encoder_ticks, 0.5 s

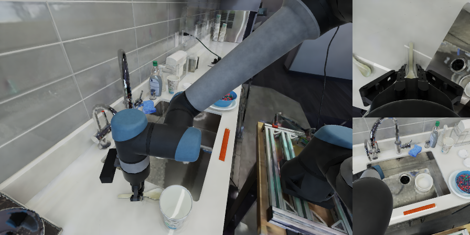R joints -165 -62 111 -139 -90 -13, 507 277 199, 1 0 -100, 47 -88 0, 29. Camera 317 475 698, 30 -74 -60, -91 -40 4
174,1347,3306,462,1023,1904,29

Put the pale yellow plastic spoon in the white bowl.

174,1351,3306,460,1023,1905,29
